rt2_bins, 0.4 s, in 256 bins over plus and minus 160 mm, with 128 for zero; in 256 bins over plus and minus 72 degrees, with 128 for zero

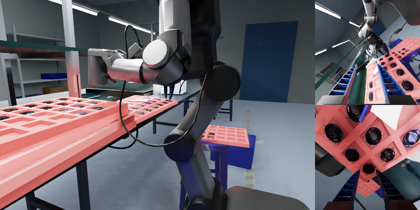R 174 -270 47, 2 -1 -100, 72 -69 2, 49. L 240 36 238, 0 -100 0, -74 0 -67, 61. Camera -201 862 245, 36 -91 -21, -93 -37 0

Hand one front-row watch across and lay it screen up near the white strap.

0 130 126 116 128 126 130 133 128 128 128 128 128 128 104
